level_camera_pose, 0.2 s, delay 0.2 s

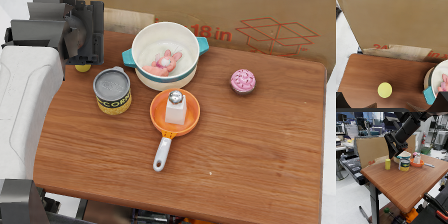R -153 711 483, 3 75 66, 100 0 -4, 50. Camera 798, 0 89 46, 100 0 0
R462678371503575566600500496050

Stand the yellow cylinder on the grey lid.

R460677372502574567600500496050
